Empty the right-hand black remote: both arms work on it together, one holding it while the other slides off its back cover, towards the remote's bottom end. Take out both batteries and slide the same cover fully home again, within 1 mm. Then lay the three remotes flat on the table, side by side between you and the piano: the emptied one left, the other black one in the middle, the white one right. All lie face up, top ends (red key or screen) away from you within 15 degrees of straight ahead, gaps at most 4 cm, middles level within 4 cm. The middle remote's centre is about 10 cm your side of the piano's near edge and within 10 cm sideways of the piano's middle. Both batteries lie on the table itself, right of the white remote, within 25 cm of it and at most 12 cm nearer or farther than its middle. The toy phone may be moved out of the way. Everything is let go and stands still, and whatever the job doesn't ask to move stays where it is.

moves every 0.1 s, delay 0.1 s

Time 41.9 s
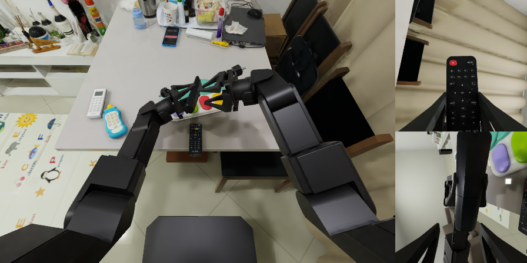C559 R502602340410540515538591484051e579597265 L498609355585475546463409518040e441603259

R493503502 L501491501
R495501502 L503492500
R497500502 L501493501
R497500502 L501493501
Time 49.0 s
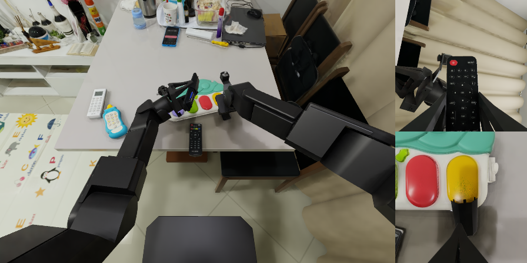C559 R527642360489591539596500528000e585575290 L498607356584473547462409516040e442603259

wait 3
R503487491498501503526
R508473483497502505526
R503462477494504511519
R502462474491507515500
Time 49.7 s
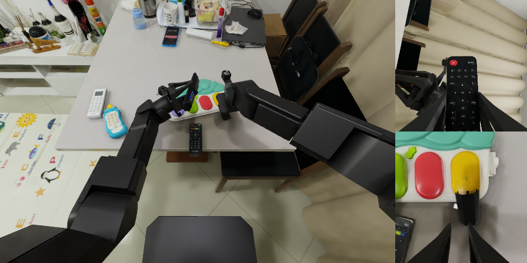C559 R527636355486593534597506525023e588575288 L498607356584473547462409516040e442603259

R491463473488508519500
R485463470485510523500
R486462473485512523500
R488462473486511523500
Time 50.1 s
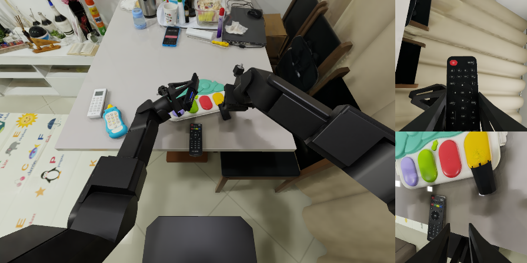C559 R524623345464592517593536505024e594577283 L498607356584473547462409516040e442603259

R487464478488510524500
R486466481490509525500
R481471489494507527500
R475474495498505528500
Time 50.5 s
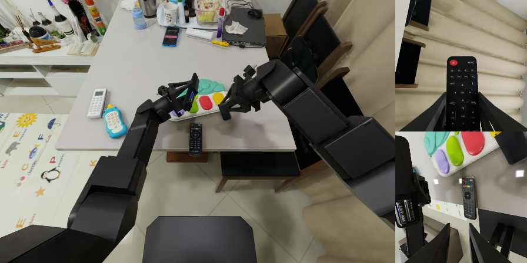C559 R519611337436576509575564483024e595583275 L498607356584473546462409516040e442603259

R471480501502504527500
R474485507504504525500
R478495508502503519500
R483503508500503513500
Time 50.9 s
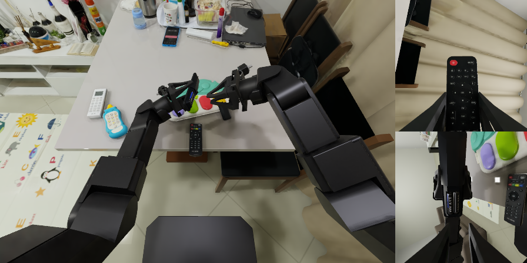C559 R507601338413547514545588485024e587593267 L498607356584473547462409516040e442603259

R486506505498502507500
R489508504498502502500
R491507502
R492506501
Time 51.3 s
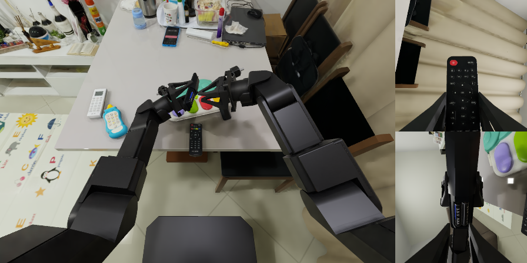C559 R501602341409539515536592484024e581596266 L498607356584473547462409516040e442603259

R493505501
R492505501
R495503501
R498501500
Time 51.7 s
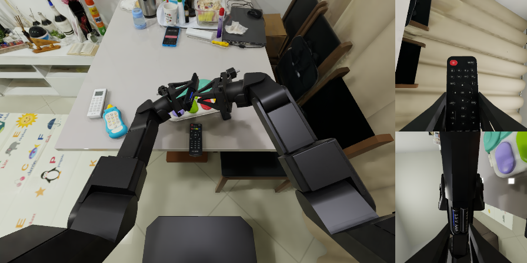C559 R498604341409538516536592483024e578596267 L498607356584473547462409516040e442603259

hold
hold
R498502501
R496503502502501499500
R496503501
